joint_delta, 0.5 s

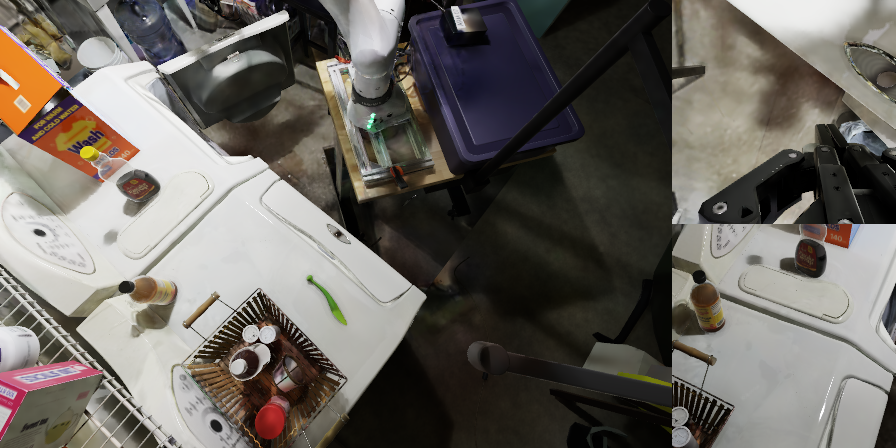R joints -29 46 -29 -91 27 130 -29, 425 -548 5, -1 0 -100, 61 79 -1, 0. Camera 289 637 930, -7 -26 -96, -96 26 0

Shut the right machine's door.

R465591543566525533475500
